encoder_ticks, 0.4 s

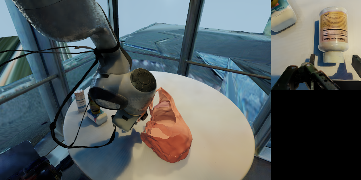R joints -42 23 32 -138 45 159 66, 516 -36 37, 24 40 -88, 86 -52 0, 69. Camera 163 -389 525, 64 56 -53, 67 -75 1
1570,2308,2407,479,2559,3856,2801,69

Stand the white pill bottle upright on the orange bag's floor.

1576,2329,2407,487,2562,3874,2796,68
